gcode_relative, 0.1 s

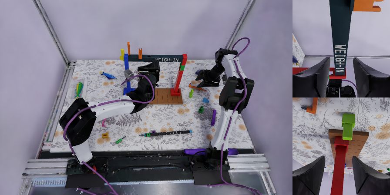R 438 -315 125, 8 23 -97, -100 2 -8, 48. L 396 -36 317, 100 -3 1, -1 2 100, 41. Camera -199 42 899, 57 -4 -82, -3 -100 2

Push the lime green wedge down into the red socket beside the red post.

T1 G91 G1 X0.6 Y-0.6 Z0.9 A-0.1 B-0.1 C0.0 S48.5
T2 G91 G1 X0.0 Y0.0 Z0.0 A0.0 B0.0 C0.0 S41.0
